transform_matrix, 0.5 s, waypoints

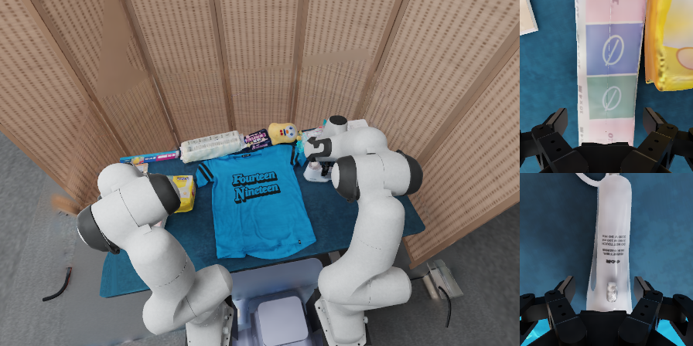R 595 -298 74, 0 0 -100, -96 27 0, 68. L 427 503 70, 0 1 -100, -11 -99 -1, 85. Camera -163 42 1186, 56 -2 -83, -7 -100 -2
right matrix: -0.272 -0.962 0.004 0.595 -0.962 0.272 -0.002 -0.298 0.000 -0.004 -1.000 0.074; gripper: 0.068
left matrix: 0.994 -0.106 -0.001 0.427 -0.106 -0.994 0.006 0.503 -0.002 -0.006 -1.000 0.070; gripper: 0.085

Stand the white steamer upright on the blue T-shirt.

right matrix: -0.261 -0.965 0.004 0.592 -0.965 0.261 -0.002 -0.301 0.001 -0.004 -1.000 0.073
left matrix: 0.992 -0.127 -0.001 0.429 -0.127 -0.992 -0.002 0.502 0.000 0.002 -1.000 0.068
